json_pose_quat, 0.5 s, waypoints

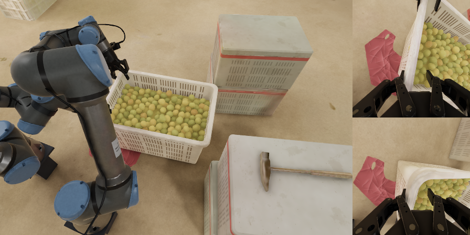R 545 94 280, 0 -46 -89, 52 -76 39, 56. L 334 13 286, 50 -10 -86, 52 -76 39, 56. Camera 42 -585 1073, 48 32 -82, 56 -83 0
{"right": {"position": [0.545, 0.094, 0.280], "rotation": [0.229, 0.936, 0.260, -0.065], "gripper": 0.056}, "left": {"position": [0.334, 0.013, 0.286], "rotation": [0.135, 0.910, 0.321, 0.225], "gripper": 0.056}}

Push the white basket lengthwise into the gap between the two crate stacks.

{"right": {"position": [0.547, 0.097, 0.280], "rotation": [0.232, 0.935, 0.260, -0.065]}, "left": {"position": [0.334, 0.016, 0.285], "rotation": [0.136, 0.910, 0.320, 0.226]}}
